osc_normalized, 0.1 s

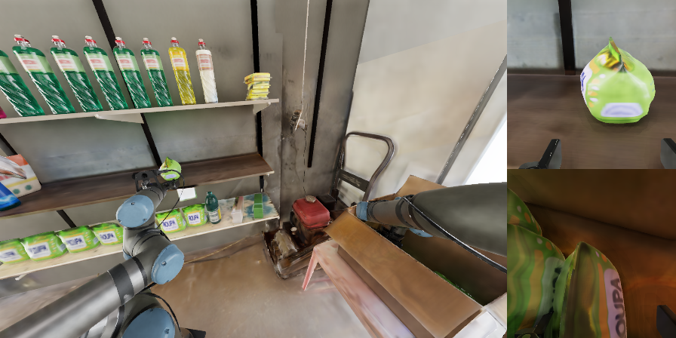R 375 -504 39, -28 29 -91, 72 69 0, 87. L 416 489 437, 87 45 -21, 46 -89 0, 87. Camera -101 -26 761, 89 14 -43, 12 -99 -7

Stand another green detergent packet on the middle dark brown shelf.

[0.002, -0.003, 0.003, 0.000, 0.000, 0.000, -0.91, 0.000, 0.000, 0.000, 0.000, 0.000, 0.000, -1.00]
